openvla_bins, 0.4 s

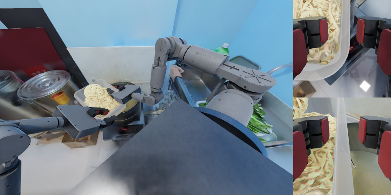R -303 -78 827, -72 -22 66, 66 -52 54, 62. L -256 125 655, 29 9 95, 76 58 -29, 59. Base. Head -42 50. Camera 876, 0 -65 -76

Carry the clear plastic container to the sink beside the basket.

126 131 127 125 125 128 1 128 133 131 127 128 129 0 128 128 128 128 128
